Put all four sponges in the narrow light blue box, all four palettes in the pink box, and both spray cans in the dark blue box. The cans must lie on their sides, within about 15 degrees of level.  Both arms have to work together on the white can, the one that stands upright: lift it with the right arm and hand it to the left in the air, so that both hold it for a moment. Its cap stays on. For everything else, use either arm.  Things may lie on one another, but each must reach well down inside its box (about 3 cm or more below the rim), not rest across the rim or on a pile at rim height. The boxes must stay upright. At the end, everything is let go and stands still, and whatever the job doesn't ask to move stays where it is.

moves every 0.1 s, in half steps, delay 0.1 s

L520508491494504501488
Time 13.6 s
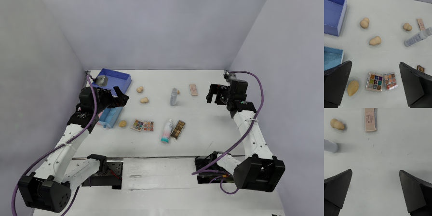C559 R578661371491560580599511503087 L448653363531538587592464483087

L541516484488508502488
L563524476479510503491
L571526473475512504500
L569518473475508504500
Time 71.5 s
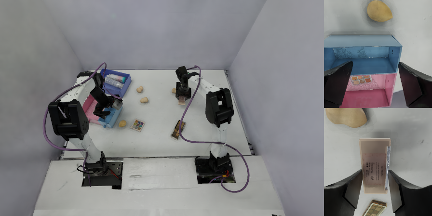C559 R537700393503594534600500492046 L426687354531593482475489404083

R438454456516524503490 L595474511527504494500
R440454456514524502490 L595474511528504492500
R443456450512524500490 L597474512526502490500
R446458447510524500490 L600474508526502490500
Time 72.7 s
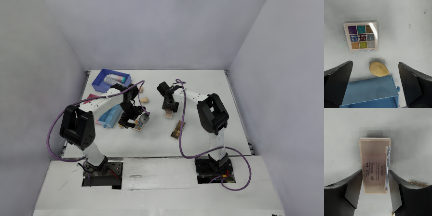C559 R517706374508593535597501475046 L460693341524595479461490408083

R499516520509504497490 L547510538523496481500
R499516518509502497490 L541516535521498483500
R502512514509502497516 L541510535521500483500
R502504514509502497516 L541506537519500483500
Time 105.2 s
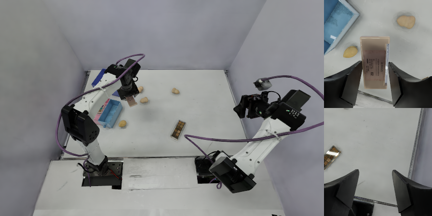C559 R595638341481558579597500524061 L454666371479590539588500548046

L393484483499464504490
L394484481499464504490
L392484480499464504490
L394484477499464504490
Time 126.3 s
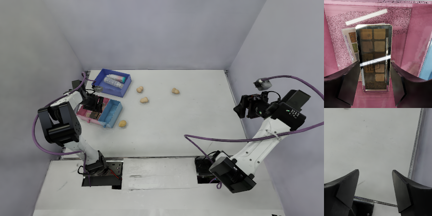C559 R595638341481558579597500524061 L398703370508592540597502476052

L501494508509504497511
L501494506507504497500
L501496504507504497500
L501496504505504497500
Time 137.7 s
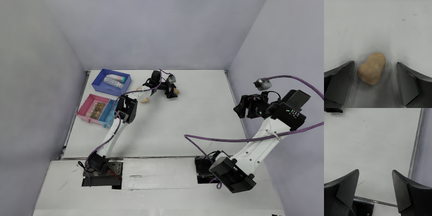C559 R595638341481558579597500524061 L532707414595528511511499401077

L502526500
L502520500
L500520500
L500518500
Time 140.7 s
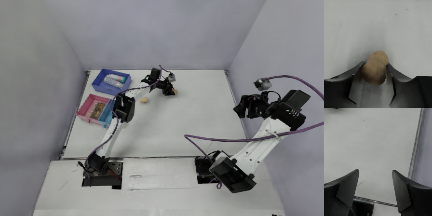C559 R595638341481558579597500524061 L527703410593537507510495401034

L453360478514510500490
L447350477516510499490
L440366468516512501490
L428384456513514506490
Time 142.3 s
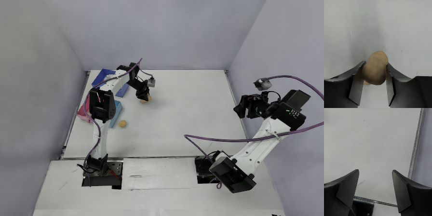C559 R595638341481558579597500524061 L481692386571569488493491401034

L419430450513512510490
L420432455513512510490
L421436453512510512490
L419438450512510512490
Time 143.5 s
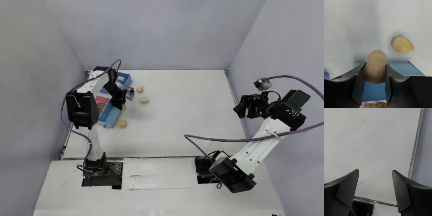C559 R595638341481558579597500524061 L442689365544587477479485403029

L419456450510510516472
L419460448509510518472
L422464447509510518490
L421468449509508518490
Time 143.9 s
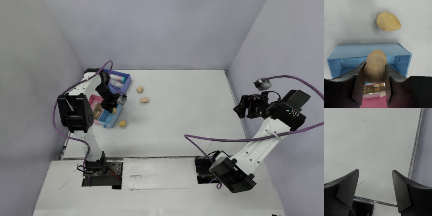C559 R595638341481558579597500524061 L428689359534591475476483405029

L438486459510506514490
L454506470511504510490
L476516486512502504490
L491518503516500501490
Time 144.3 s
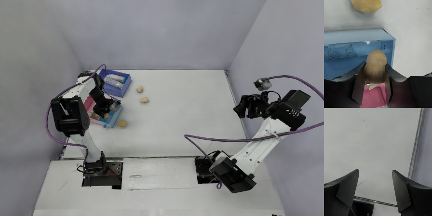C559 R595638341481558579597500524061 L419691351525592470473477406029

L497514516518498499490
L501516518519496497490
L503518517517496497490
L504518515515496496490
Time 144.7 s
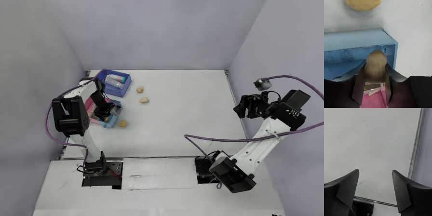C559 R595638341481558579597500524061 L417697350523593471472478407028

L504510515515494496490
L504508515513494496490
L504508513511494496490
L504508511509494495490
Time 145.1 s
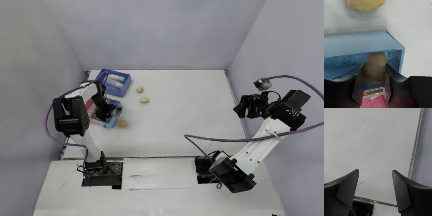C559 R595638341481558579597500524061 L417701351522594473471480406028

L505504509509494495490
L505502509509494495490
L505500509509494495490
L505504507509494495490
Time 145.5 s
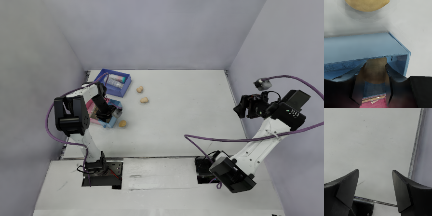C559 R595638341481558579597500524061 L417704351522594474471480406028

L505502507509494495490
L505498507507494495526
L505490509509494495526
L505488509509494495524
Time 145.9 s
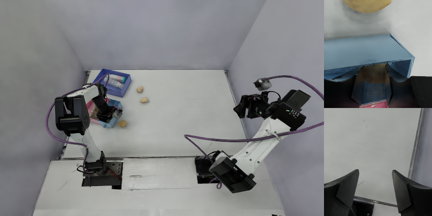C559 R595638341481558579597500524061 L417706351522594474471480406040

L505486509509494495500
L505484507507494495500
L505484505507494495500
L505484505507494495500
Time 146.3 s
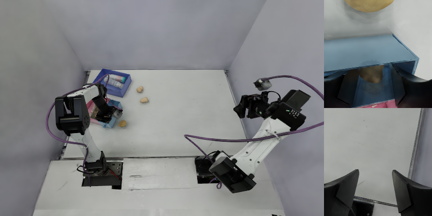C559 R595638341481558579597500524061 L417707351522594474472481406053

L505486505507494495500
L505486505507496497500
L505492505
L506498501
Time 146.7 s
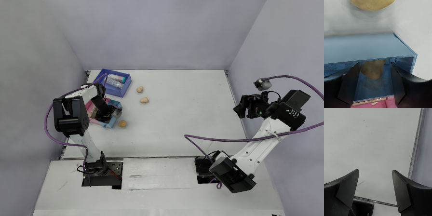C559 R595638341481558579597500524061 L417705352524594478473484405053

L504502499
L504504499
L502502498
hold
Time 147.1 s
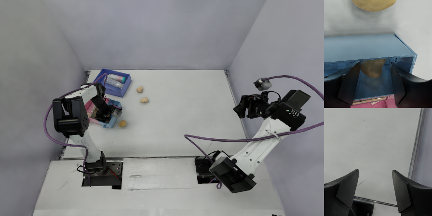C559 R595638341481558579597500524061 L417705352525594478474485405053

hold
L502472498
L502444498
L507400505498498500500
L511362518502494498500
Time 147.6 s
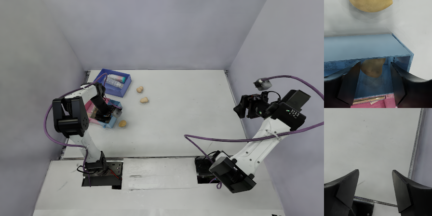C559 R595638341481558579597500524061 L418702352525594477474484405053

L527372535503486494500
L543402535499478492500
L556446542496472489520
L561476550494466487520
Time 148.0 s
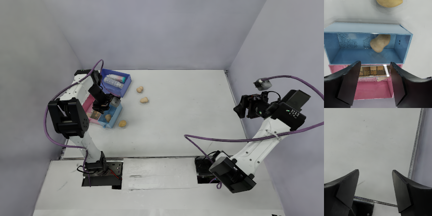C559 R595638341481558579597500524061 L420684360528595487480492402056

L561498561496462487514
L562500569498460488500
L562496579504460488500
L563494589508460487500
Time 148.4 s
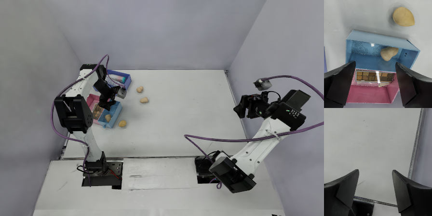C559 R595638341481558579597500524061 L429682368534593490496491400073

L562496591508460487500
L562498593508460487500
L562496595510460487500
L564496595512460486500
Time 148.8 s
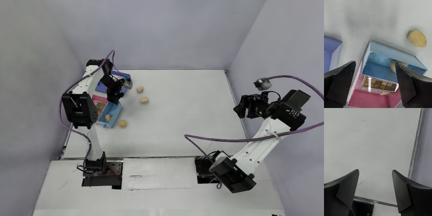C559 R595638341481558579597500524061 L437682379539592499513493401073

L563494597512460486500
L563494599512460486500
L563494601512460486500
L563496599512460486500
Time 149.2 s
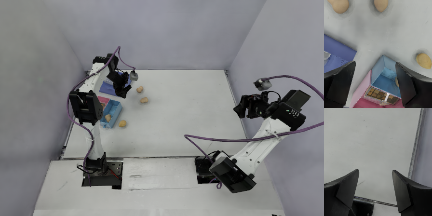C559 R595638341481558579597500524061 L446681391542590511531497405073

L563494599512462486500
L563494601514462486500
L563496601514462488500
L561498599514460488500
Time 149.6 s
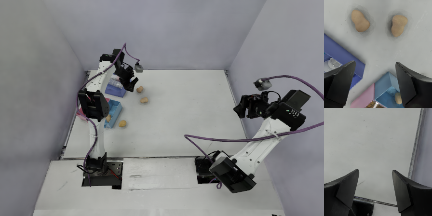C559 R595638341481558579597500524061 L455680403545587522547498412073

L554518594514462490500
L541536582511464494500
L523536560509472497500
L511540555510480500500
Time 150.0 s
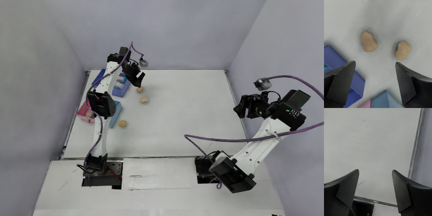C559 R595638341481558579597500524061 L463683413546584530560496420073

L504540547512486502500
L501544541512490504500
L500528535513494504500
L502508537518496503500
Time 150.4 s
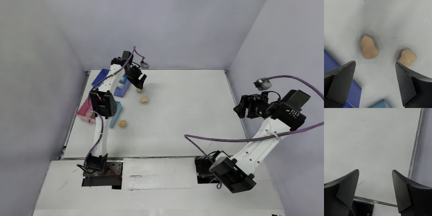C559 R595638341481558579597500524061 L464692415544585530564494424073

L504496537522496502500
L502490537522496502500
L503480533522498502500
L504466539524498502500
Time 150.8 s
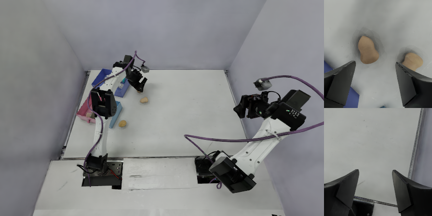C559 R595638341481558579597500524061 L464699415543585529565492424073

L502464537524498502500
L503470533522498502500
L501474531520498503500
L501470531520498503500
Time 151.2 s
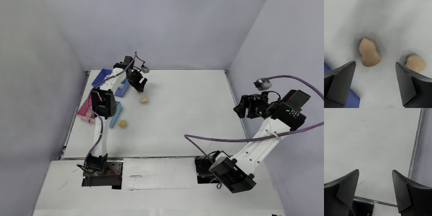C559 R595638341481558579597500524061 L464700416544585530565493424073

L501464531520498503500
L501464531520498503500
L501464529518498503500
L502464527518498503500
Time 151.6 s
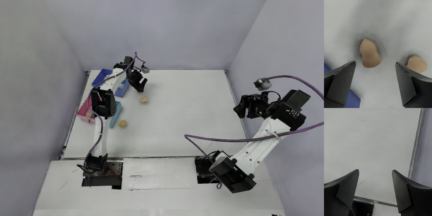C559 R595638341481558579597500524061 L464700416544584531565494424073

L502464527518498503500
L502466525516498503500
L501470520514498500500
L500478514508500499500
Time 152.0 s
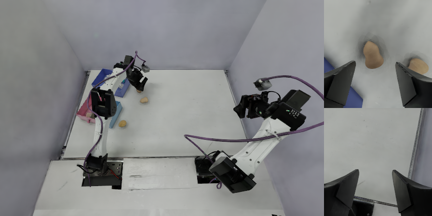C559 R595638341481558579597500524061 L465698418543583535566498424073

L499490508
hold
L498504500
L498504500
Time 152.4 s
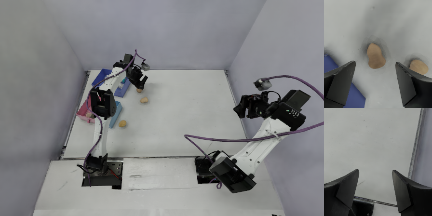C559 R595638341481558579597500524061 L465696419543582538566501425073

L498504500
hold
L500506498
L501510496
L501512494
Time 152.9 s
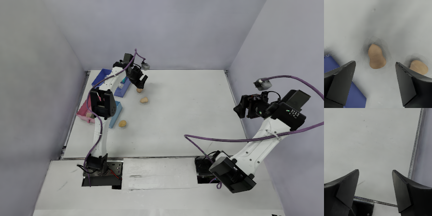C559 R595638341481558579597500524061 L465695420543582539566502425073

L501512496
L501510496
L501510496
L500512498
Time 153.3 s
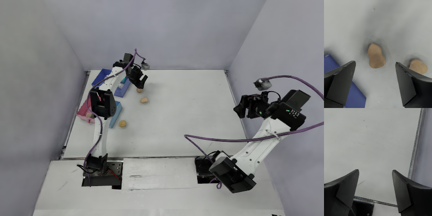C559 R595638341481558579597500524061 L465694420543582539566501425073

L502512498
L502512498
L502512498
L500508498
L500504498
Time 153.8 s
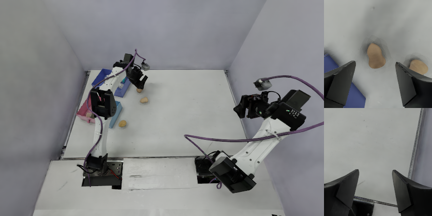C559 R595638341481558579597500524061 L465695420543582538566501425073

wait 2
L502520502500498500500
L499536504500496500500
L499552504
L499558504
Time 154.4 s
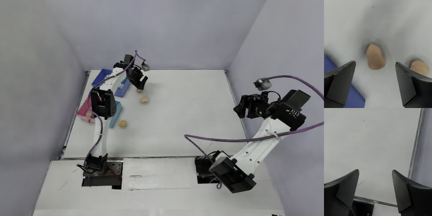C559 R595638341481558579597500524061 L465698419543583537566500425073

L501550508
L500540512506496499500
L498530512506496499500
L498526510
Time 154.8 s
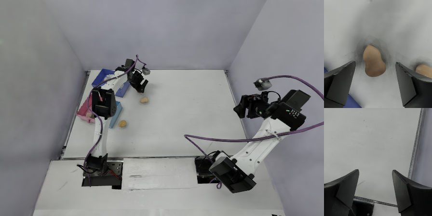C559 R595638341481558579597500524061 L465706419542583537566500425073

L500520510
L501520508
L499524506
L497528504
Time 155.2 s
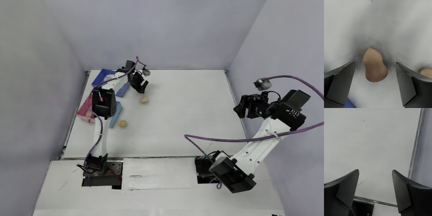C559 R595638341481558579597500524061 L465708420543582538566501425073

L498530502
L498526502
L498522500
L498516502
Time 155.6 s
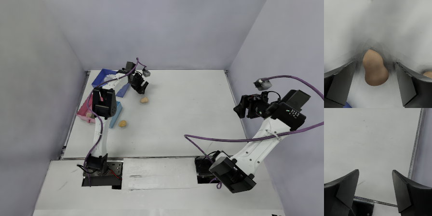C559 R595638341481558579597500524061 L465710420543582539566501425073

L496514499
L496514499498496502460
L496514499498496502460
L496514497498496502460
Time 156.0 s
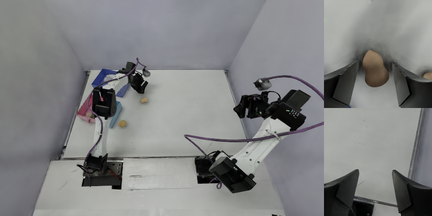C559 R595638341481558579597500524061 L465710420543581539566501425048

L494514499498496502465
L494514497497496504469
L495514495497498504471
L495514495497498504471
